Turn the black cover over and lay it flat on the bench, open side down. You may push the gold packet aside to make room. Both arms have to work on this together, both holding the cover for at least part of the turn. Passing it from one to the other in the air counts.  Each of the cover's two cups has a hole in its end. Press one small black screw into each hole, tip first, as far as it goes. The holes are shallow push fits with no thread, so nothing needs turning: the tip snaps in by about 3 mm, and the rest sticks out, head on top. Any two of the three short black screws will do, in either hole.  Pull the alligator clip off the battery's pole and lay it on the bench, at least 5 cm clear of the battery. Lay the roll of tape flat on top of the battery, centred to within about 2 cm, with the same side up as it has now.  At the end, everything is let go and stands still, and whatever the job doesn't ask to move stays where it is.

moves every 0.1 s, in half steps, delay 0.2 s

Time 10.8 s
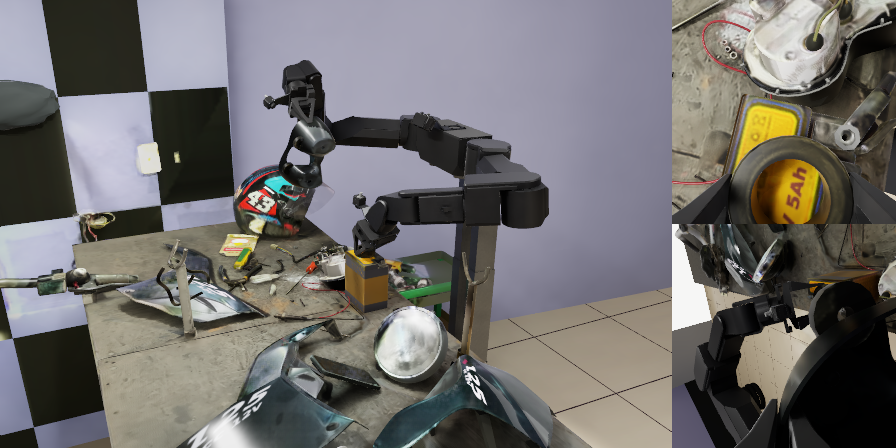C521 R483591688530557424486582556005e481605780 L519664633465584543578500563054e606605588

R503498498 L504504491
L503504493
L503504493
L503504493
L501504494499498498526
L501504494499498498526
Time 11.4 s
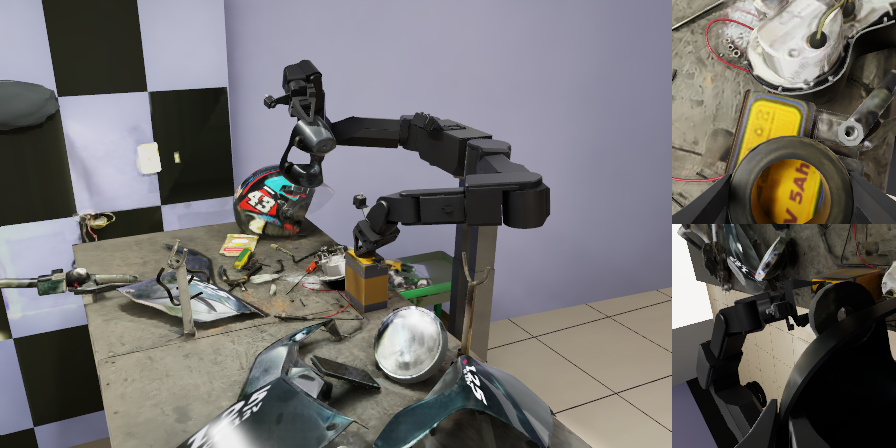C521 R483590688531557424486582555005e481605780 L519664632465584542577500563054e606605588

L501502497500500500519
L499494503
L498492504
L498494504
L498494504
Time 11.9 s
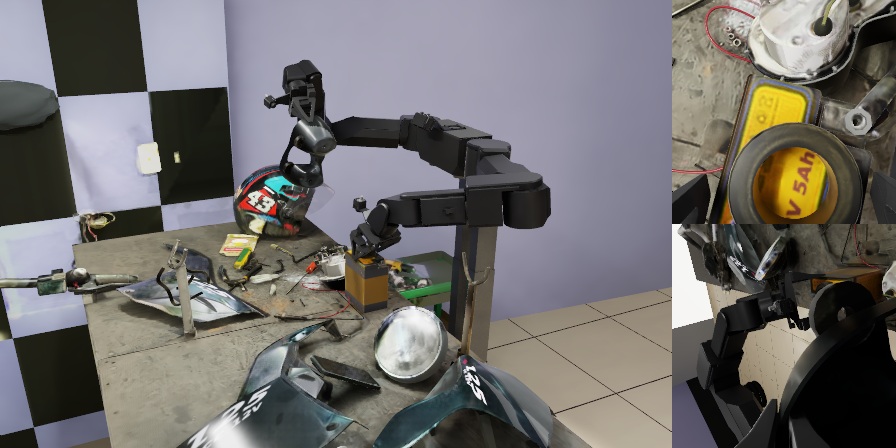C521 R483590688531557424486582555005e481605780 L520665631466584541576500565078e607605588

L503486501
L506480494
L507456488506500506500
L504436483509502511500
L467432507523506525500
L433436536537508536500
L420448565540514536500
